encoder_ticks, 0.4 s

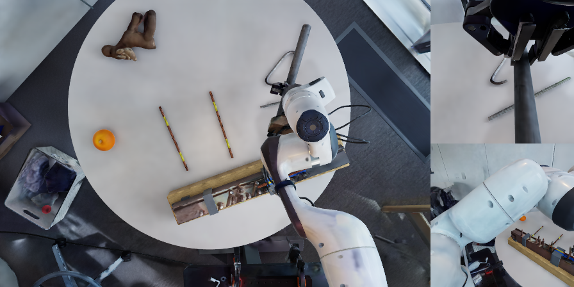R joints -10 58 14 -75 -28 148 29, 811 11 101, 30 -6 -95, -20 -98 0, 28. Camera 757 231 1100, -13 1 -99, 1 -100 -1
1939,2709,2211,1199,1730,3727,2376,28

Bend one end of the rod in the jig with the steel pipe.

2026,2640,2101,1099,1741,3719,2709,0
